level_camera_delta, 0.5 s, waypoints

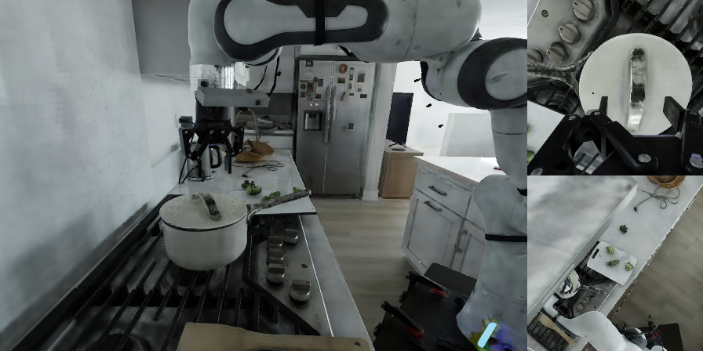R -109 164 550, -1 100 0, -83 -1 -56, 65. Camera 421, 1 30 95, 100 -2 0

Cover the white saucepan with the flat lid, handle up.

R519473498500501497499
